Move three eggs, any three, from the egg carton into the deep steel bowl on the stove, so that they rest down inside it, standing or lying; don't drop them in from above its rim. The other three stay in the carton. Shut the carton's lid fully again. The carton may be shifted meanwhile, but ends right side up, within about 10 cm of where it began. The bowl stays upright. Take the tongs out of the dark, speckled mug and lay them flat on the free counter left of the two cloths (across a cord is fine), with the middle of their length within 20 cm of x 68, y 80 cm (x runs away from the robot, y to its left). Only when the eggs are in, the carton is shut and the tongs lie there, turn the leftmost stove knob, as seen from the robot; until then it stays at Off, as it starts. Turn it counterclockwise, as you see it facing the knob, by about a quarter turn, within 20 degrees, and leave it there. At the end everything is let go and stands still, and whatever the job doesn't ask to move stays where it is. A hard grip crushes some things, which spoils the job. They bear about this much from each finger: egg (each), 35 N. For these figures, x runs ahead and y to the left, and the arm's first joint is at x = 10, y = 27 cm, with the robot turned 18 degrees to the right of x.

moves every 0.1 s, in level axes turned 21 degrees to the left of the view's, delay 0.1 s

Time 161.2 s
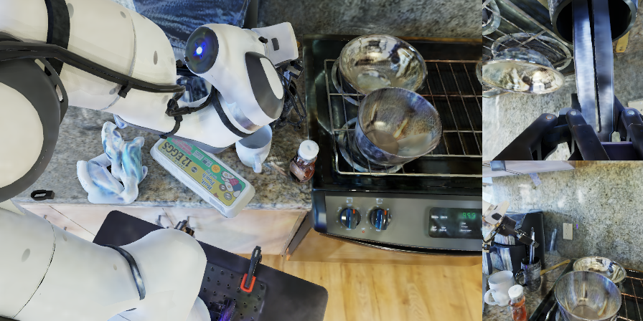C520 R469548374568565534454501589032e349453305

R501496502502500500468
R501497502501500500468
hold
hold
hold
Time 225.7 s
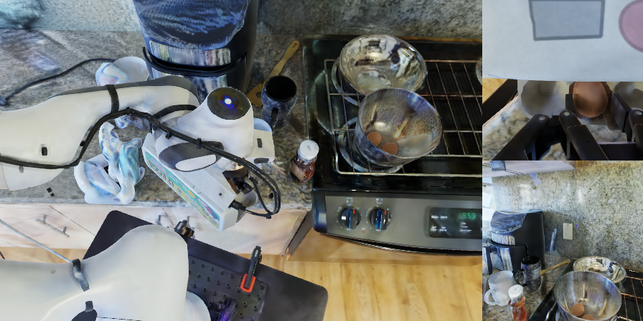C520 R416598331500600501454500589042e302495316

R498502499
R498502499
R498502499500500501475
R498502499500500501475
R496502500500500501479
R495503499500500501485
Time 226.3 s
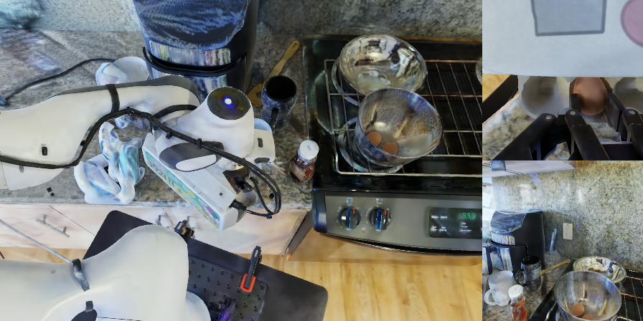C520 R416597331501600501454500589033e303495316

R495503499499500501485
R495503499499500501485
R495503499
R495503499
R495503499
R495503499
R495503499
R495503499
R495501499
R496499498
R496494498
R496490497
R496481497
R496473496
R496457496
R495447496
R496429496
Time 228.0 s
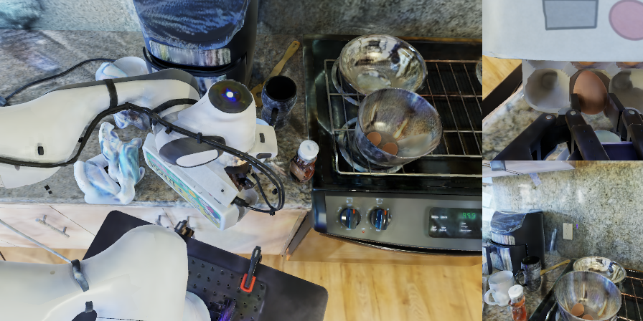C520 R417591331501600501453499588033e302493315

R496417496
R509410497
R523408497498501500490e514480502
R545422497e538470519
R563436496497501501490
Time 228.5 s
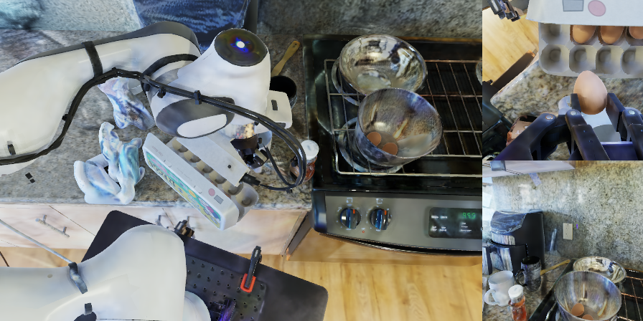C520 R422564331501600503452498588032e305486312

R577455496498500503490
R586466496498498504490
R592475497498497504490
R593480499498497503490e603453508
R593482501498496503490e602459498
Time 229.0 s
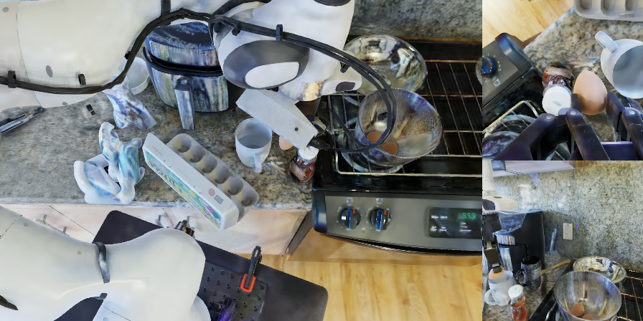C520 R448552329502600502452499588032e327476323

R592483502499496502490
R592484501499496502490
R593485499499496502490
R594487496498496502490
R594489495497496501490
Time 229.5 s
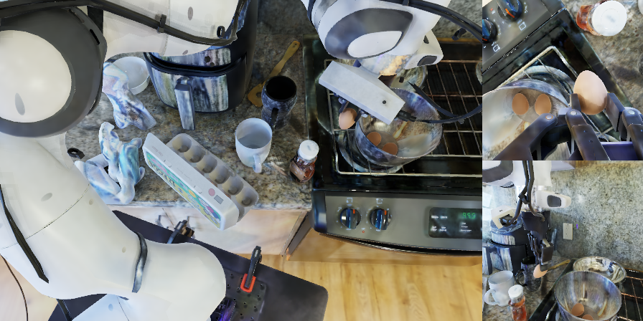C520 R486549328501600504449497586032e367466323

R590500494495496502490
R585512493494496503490
R565538494493497504490
R548564494492498504490
R526580497491499504490
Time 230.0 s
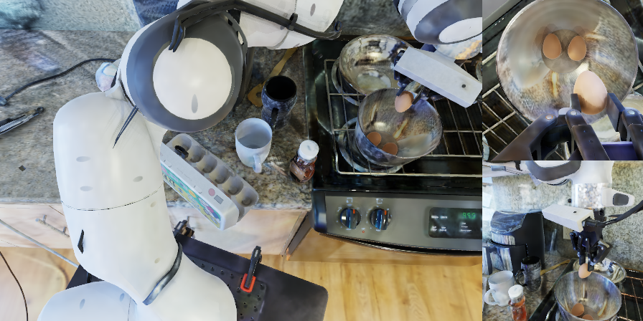C520 R519550326503600508446494584032e397473318

R512585499491499503490e522562530
R506576499491500502490e512558531
R503565498492499501490
R503550494492499500490
R502538493493499500490
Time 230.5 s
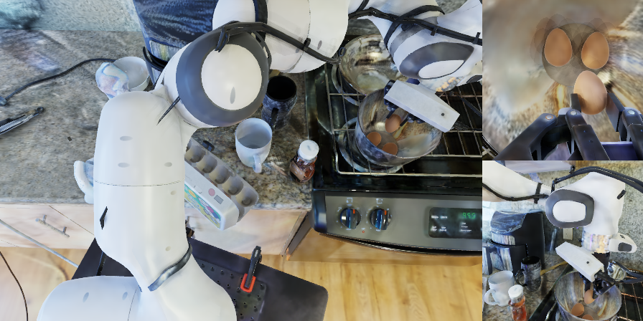C520 R523576327500600506446494584032e406488323

R501527495494500500490e500533516
R500521496495500500490e499530515
R499518495494500500490
R497517494493499501490
R496513495493499501490
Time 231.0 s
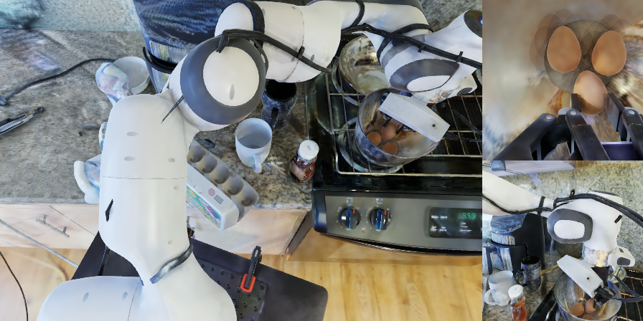C520 R524585327501600506446495584032e407494326

R496509495494499501490e497521511
R497505495494499501514
R496504494494499501510
R494504495494499502510
R493505495494500503500
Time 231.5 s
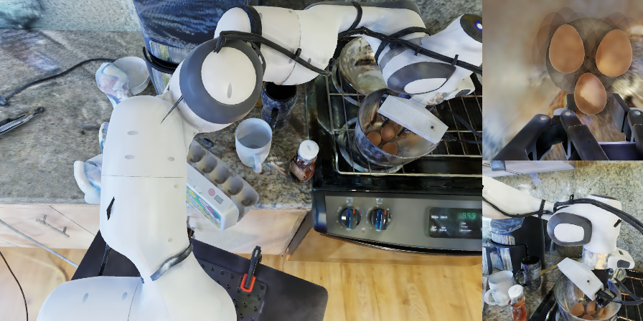C520 R525586327502600506446496584041e407497328

R495505496495500502500
R497505497496500501500
R499504498
R500502498
hold
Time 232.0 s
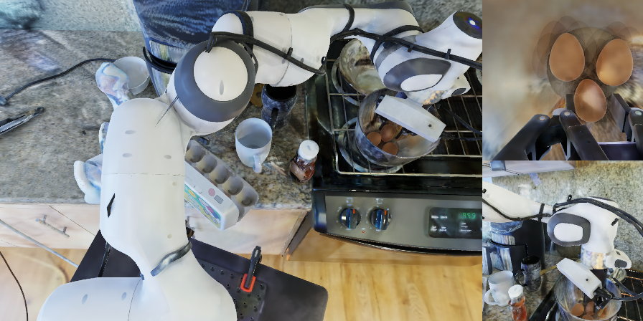C520 R523588326500600500444500583042e406500330

R500498500
R500497501
R500498501
R499499501
R499499502
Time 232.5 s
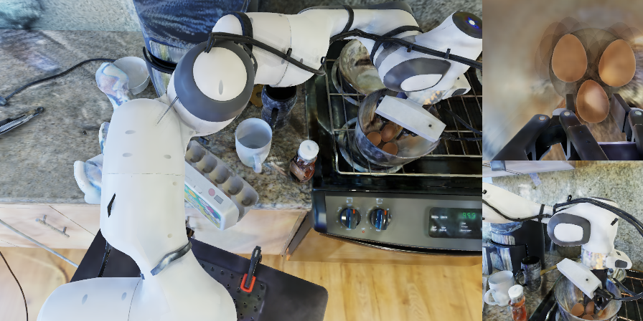C520 R524588325500600500445500584042e406501330

R499499502
R499499501
hold
hold
hold
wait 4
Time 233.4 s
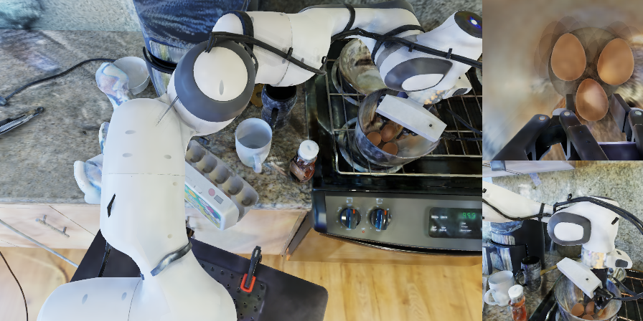C520 R524587326500600501445499584042e406500330

hold
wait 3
R500487499
R500474499
R500457498
R499443497
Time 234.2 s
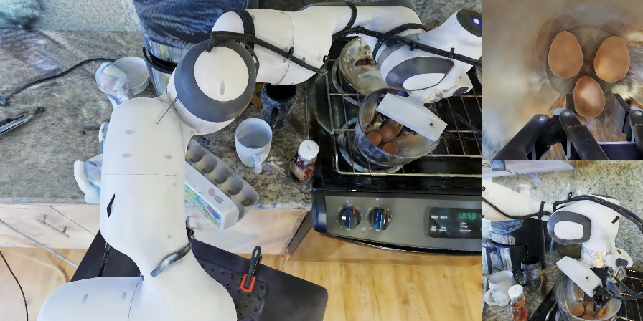C520 R524585326500600502446498584042e406499329

R496425497e492480496
R493413499e491477495
R470420497496501502460
R448433495494501504460
R422461494493502505462
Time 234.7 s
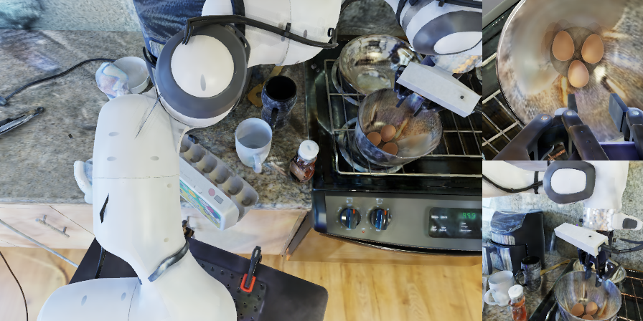C520 R521558325499600504445496583033e401490327

R406483493493503506472
R396499490493503506482
R392505487493503505491
R392505484494503505500
R393503483494502504500e405491506
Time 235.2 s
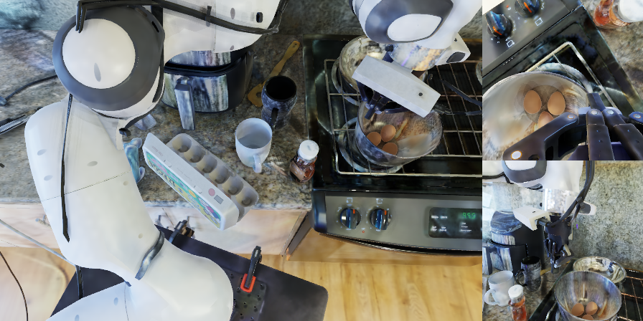C520 R489552324490599498447496585000e377482333

R395500483494502504500e405494499
R397499483494502504500
R398497485494503503500
R399496485494503502500
R401495485493503501500e404518478
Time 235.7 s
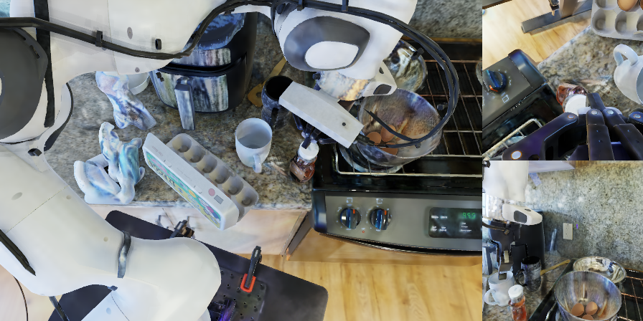C520 R450555321479598494449494586000e346479332

R402494485493503500500e403525472
R403494485492503500500
R404494485493503499500
R405495485493503499500
R406495485493503498500e411550441
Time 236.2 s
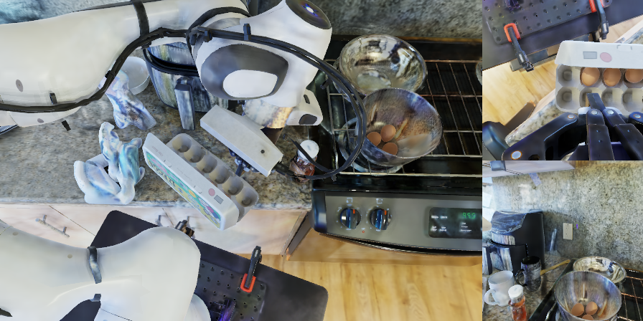C520 R412556319469594490452494587000e316482320

R414508490494503497500e419552437
R421520496495502496500
R443538504497502495500
R463551512500502494500
R483549513501502493500e476533477
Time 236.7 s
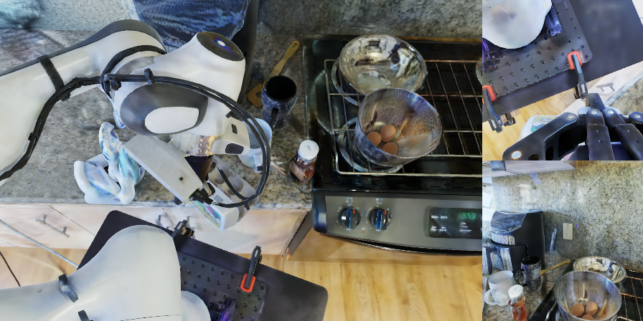C520 R380564318463592483453497588000e293493300

R498541511501502493500e486524489
R506523509502502493500
R507510509503501494500
R507502509503501494500
R507499509503501495500
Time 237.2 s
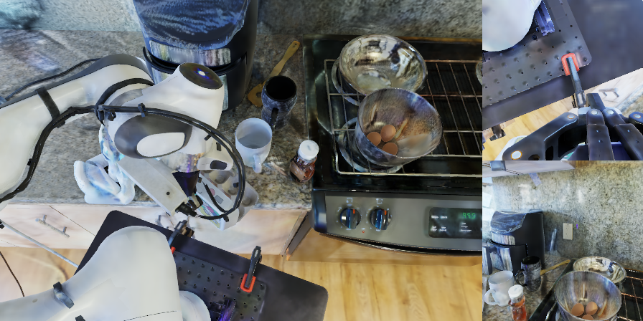C520 R376576319465592482454500589000e289498296

R507498509503501495500
R507498508503501495500
R506498507502501495500
R504498504502500496500
R502497502501500497500
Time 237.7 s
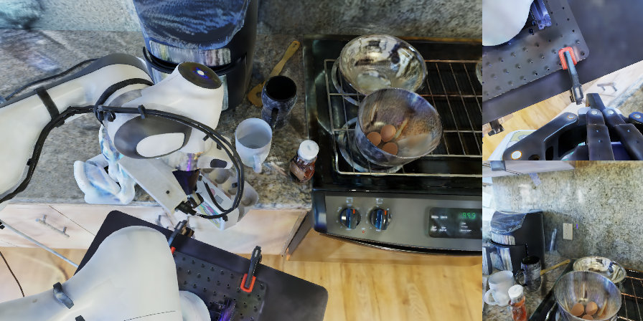C520 R377577321467593484454499589000e289499296

R501497501
R501498500
hold
hold
R498500499
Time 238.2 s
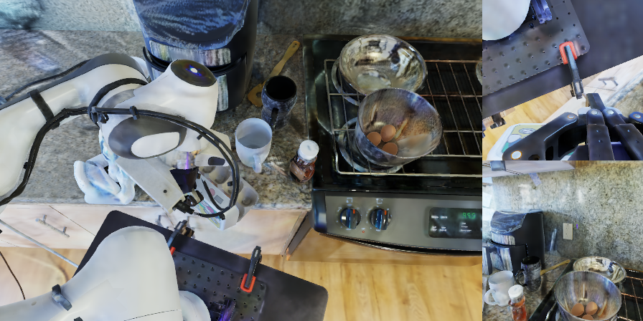C520 R378576321470594484454500589000e287501294

R498500500
R498500500
R498500500
R498500500
R498500500
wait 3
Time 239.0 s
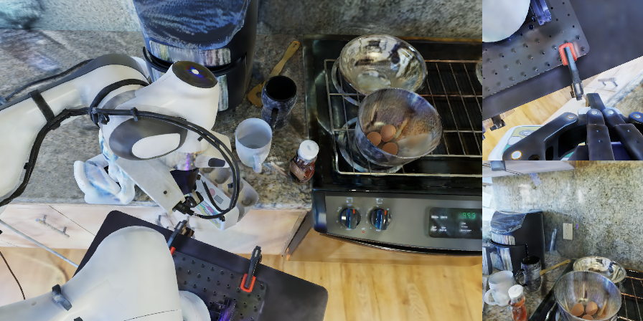C520 R378576321469594484455500589000e288501295

hold
R509499505
R519499510
R528498515501499498500
R535497519502499496500
R538500520503499494500
R538503521503498493500
R537508520502498492500
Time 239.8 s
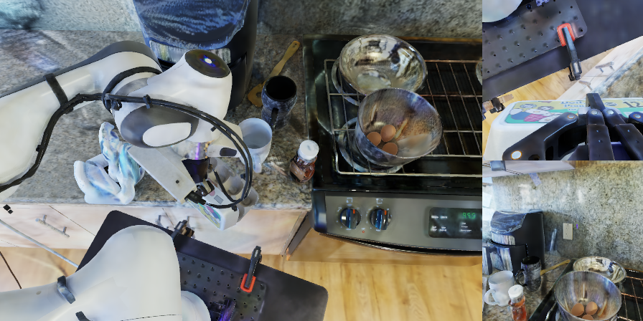C520 R386575326472595488456498590000e291500303

R536512519502498491500
R535517518502498491500
R534520517503498491500
R530522514502498491500
R527522512502498491500
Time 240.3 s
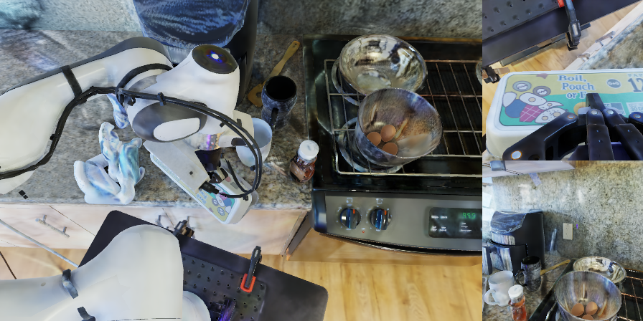C520 R397578332481598493456498590000e294501308

R523521509501498492500
R520520507501498492500
R516517505500498493500
R514515502500498494500
R513514500499498495500e500505502
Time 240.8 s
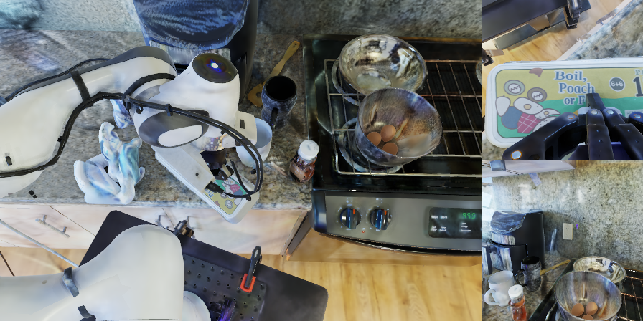C520 R402584336487599497456497590000e295503310

R512514499499498495500
R512514498499498495500
R511514498500498495500
R509511498500498496500
R508509497499498497500
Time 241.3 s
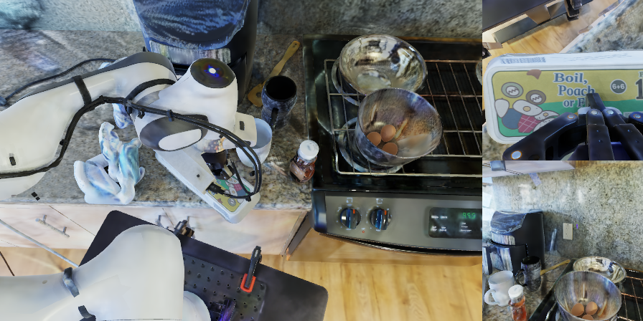C520 R404587337491600498455498589000e295504311

R507507496499498497500
R507506496499499497500
R507506496499499497500
R507506496499499497500
R506505497498498497500
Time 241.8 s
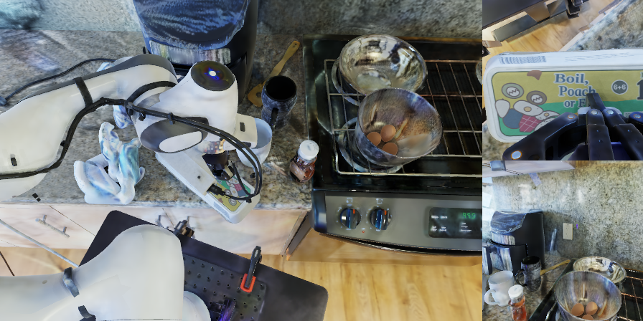C520 R404588337491600498455498589000e295504311

R504505497
R503505497
R503505497
R502505497
R502491498
R502478498
R517469485502506499540
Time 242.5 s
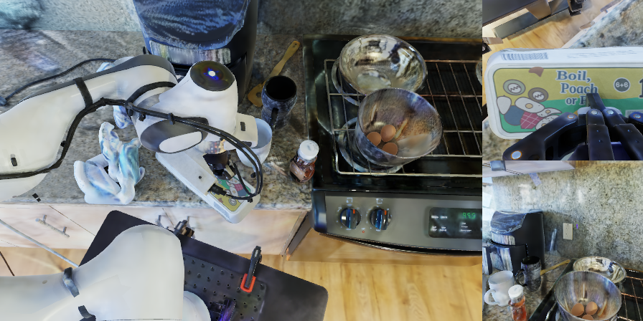C520 R405588337493600498454498589000e296504311

R531462471506512499540
R547465454510519500540
R558469441512522501540e549467540
R563477435514524502540e567457547
R565482435515525502540
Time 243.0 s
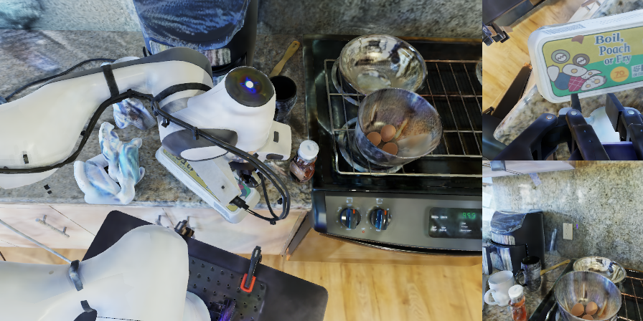C520 R420577325498600510471490595036e304500318

R566490438517525502534
R568497442518525502525
R569506447520525501516e622428510
R572512451521525501507e629428492
R573521454521524501500
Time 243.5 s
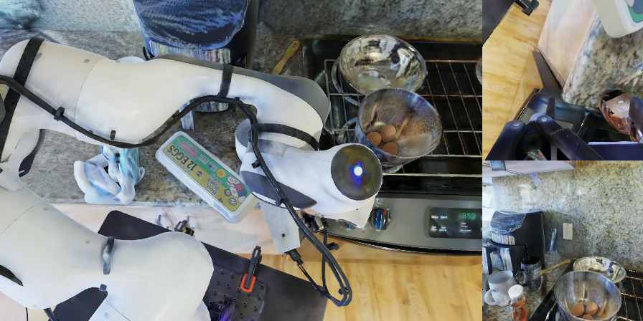C520 R444576298505596526504473596075e338486333

R575526457521524500500
R571530466520521499500
R567532475518519499500e605468448
R551528492513512499500e572482460
R537525507508506499500
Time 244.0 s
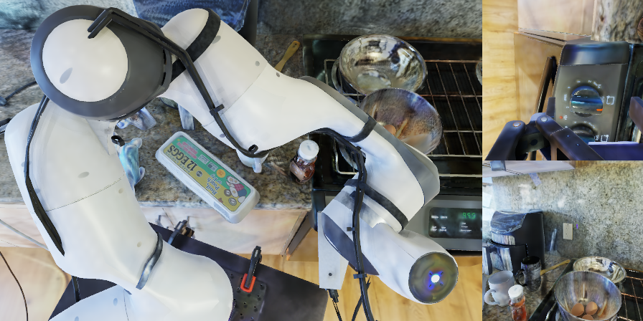C520 R467588280516589543532454583076e380472326

R524513513504502499500
R514506513
R509501509
R508498505
R507497503
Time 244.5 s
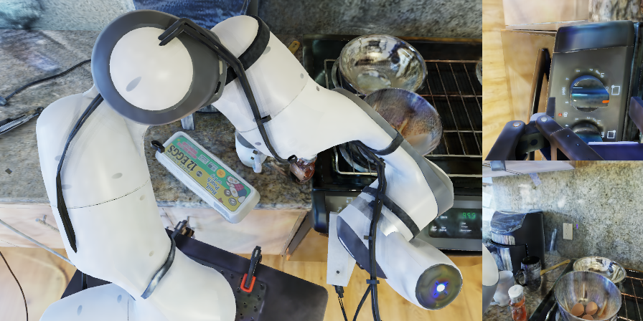C520 R473594281517587547534450580076e390471321

R507497503
R506497503
R504498503
R502499502
hold
